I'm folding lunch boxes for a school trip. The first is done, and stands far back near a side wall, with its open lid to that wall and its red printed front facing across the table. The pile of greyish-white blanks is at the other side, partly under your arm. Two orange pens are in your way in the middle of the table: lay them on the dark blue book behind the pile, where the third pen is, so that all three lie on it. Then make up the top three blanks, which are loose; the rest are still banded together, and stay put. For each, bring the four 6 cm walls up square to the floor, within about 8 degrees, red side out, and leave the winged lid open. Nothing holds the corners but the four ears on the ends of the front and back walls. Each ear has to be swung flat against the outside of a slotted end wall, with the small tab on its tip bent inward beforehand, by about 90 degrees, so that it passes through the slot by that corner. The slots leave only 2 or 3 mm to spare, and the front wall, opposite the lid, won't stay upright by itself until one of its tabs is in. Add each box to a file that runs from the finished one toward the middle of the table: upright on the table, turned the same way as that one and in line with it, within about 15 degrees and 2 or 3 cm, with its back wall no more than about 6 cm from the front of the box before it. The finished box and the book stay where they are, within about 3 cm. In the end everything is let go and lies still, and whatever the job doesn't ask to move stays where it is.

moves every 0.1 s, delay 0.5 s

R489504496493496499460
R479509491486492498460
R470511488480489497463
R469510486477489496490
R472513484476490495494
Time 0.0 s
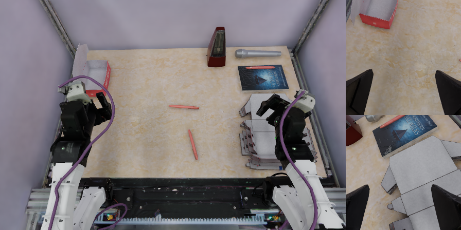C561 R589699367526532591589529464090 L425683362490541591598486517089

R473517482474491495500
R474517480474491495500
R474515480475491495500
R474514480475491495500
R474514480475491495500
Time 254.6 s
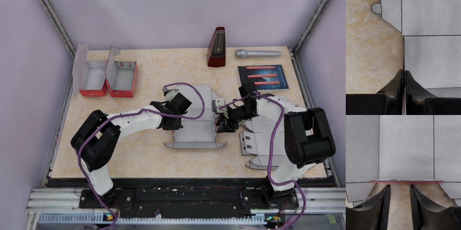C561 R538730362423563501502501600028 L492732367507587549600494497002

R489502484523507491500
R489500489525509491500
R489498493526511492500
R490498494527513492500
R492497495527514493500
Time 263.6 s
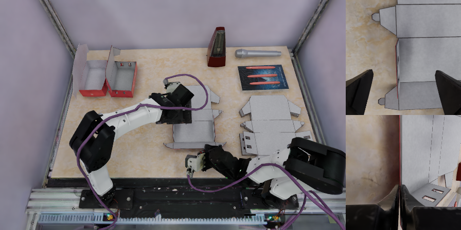C561 R525737345448556565500424565002 L493721369508587549600492497089

R498509492469496500498 L505488521498511468500
R497511491468496500498 L504491520497511469500
R498510491468496500498 L504496519496511469500
R498509491468496501498 L505499518496511470500
R497507492468496501498 L505496520498511470500
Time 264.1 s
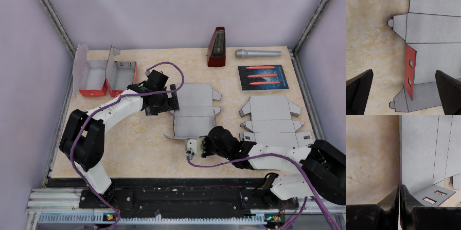C561 R525733351449567554503439579002 L486720379526586543596470502089

R498507491469496501498 L506494521500510472500
R498506491469496501498 L507493522501510473500
R498506488476496502498 L508497522502509478500
R498505485483496502498 L508500519503508481500
R498505483489496502498 L508500513503506485500
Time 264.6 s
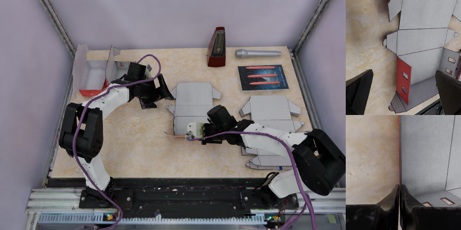C561 R525733354449582528503469595002 L482720390555575538580440504089

R498504485492496501498 L507499509503505488500
R498503488493497502498 L506497508503505491500
R497503490494497502498 L505497507504504492500
R497503492495497502498 L504497506503504493500
R497503495497498501498 L503498504503504494500
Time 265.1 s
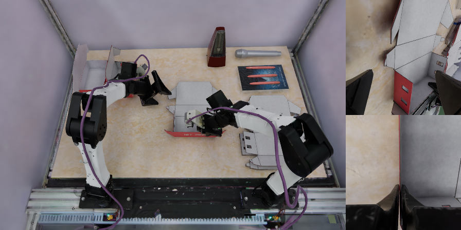C561 R525734355449586508504492600002 L481726399570563533566425503089

R498501497 L502499504502504494500
L502499504502503494500
L502498504502503494500
L502495502503503494500
L502492501502504494500
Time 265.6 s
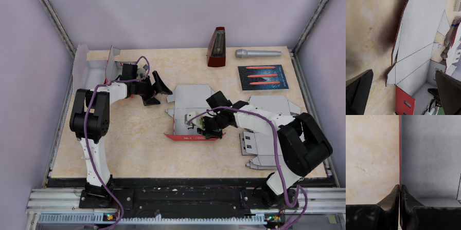C561 R525734352448585502501498600002 L482729401573560533563422502089

L502491501502504494500
L502491500502504494500
L501492499502503495500
L501492498501503495500
L501493498501503495500
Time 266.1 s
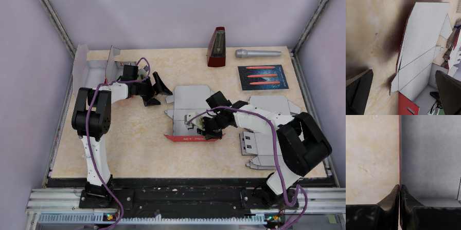C561 R525735352448585501500499600002 L482732403573560533563422502089

L502495497501503496500
L502496498501502498500
L502499498
L501500498
hold
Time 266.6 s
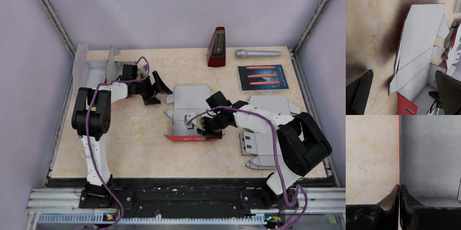C561 R525735352448585501500499600002 L482731403575557533561421500089

hold
hold
hold
hold
hold
